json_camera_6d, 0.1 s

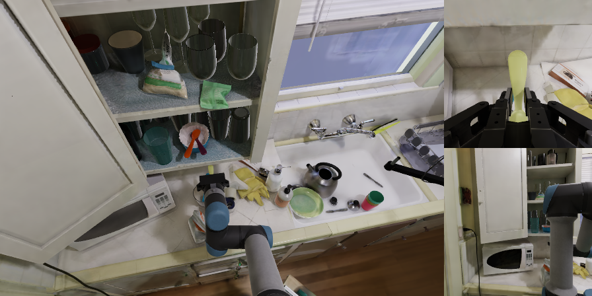R -42 126 1011, -10 -31 94, 99 -13 6, 16. Camera 1152, 0 -57 -82
{"arm": {"position": [-0.042, 0.126, 1.011], "rotation": [-0.099, -0.942, -0.322, 0.990, -0.125, 0.062], "gripper": 0.016}}

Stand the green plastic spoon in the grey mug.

{"arm": {"position": [-0.066, 0.121, 0.996], "rotation": [-0.176, -0.896, -0.408, 0.976, -0.214, 0.047], "gripper": 0.000}}
